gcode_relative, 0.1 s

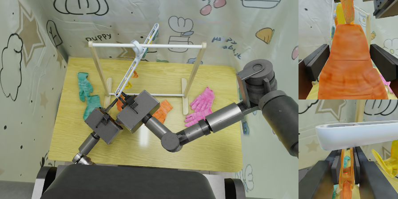R 392 124 331, 65 74 -16, 76 -66 0, 12. L 372 126 247, 74 -59 33, -63 -78 0, 52. Camera 64 -18 1148, 36 2 -93, 6 -100 0

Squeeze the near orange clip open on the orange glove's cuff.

T1 G91 G1 X0.0 Y0.0 Z0.0 A0.1 B0.2 C0.0 S1.1
T2 G91 G1 X0.1 Y-0.1 Z2.3 A0.0 B0.0 C0.0 S29.8
